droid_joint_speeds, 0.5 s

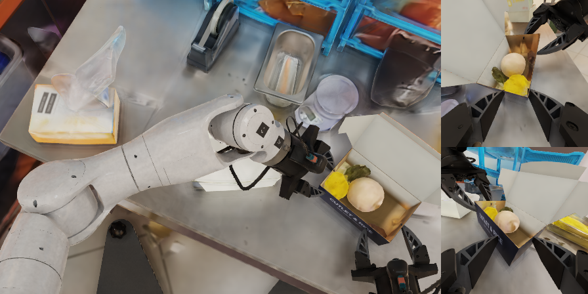R joints 31 71 -62 -127 14 2 16, 308 -333 76, 93 11 -35, 20 -95 23, 65. L joints 32 -81 -18 -74 -14 24 -52, 399 -210 84, -7 -71 -70, -94 27 -18, 55. Camera 110 -39 1028, 33 5 -94, 14 -99 0

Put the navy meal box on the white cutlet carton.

[-0.01, 0.00, 0.02, -0.03, 0.02, 0.03, 0.01, 0.29, -0.01, 0.00, -0.01, -0.02, -0.01, 0.03, -0.01, 0.40]
